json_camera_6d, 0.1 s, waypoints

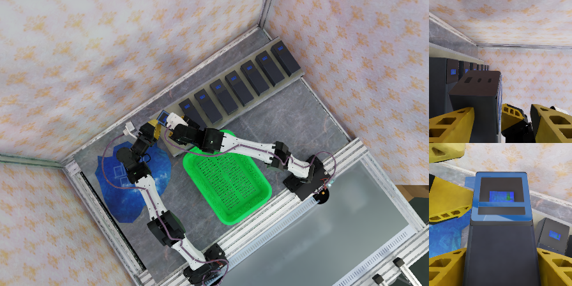R -153 -65 1240, -57 -31 76, 56 -83 9, 55. L -234 -75 1225, 55 -82 15, 0 -18 -98, 52. Camera 1424, 0 -13 -99
{"right": {"position": [-0.153, -0.065, 1.240], "rotation": [-0.601, -0.471, -0.646, 0.556, -0.827, 0.086], "gripper": 0.055}, "left": {"position": [-0.234, -0.075, 1.225], "rotation": [-0.835, -0.541, 0.097, 0.002, -0.180, -0.984], "gripper": 0.052}}

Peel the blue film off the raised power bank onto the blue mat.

{"right": {"position": [-0.153, -0.065, 1.240], "rotation": [-0.603, -0.467, -0.647, 0.551, -0.830, 0.085], "gripper": 0.013}, "left": {"position": [-0.234, -0.075, 1.224], "rotation": [-0.838, -0.539, 0.082, 0.011, -0.167, -0.986], "gripper": 0.052}}
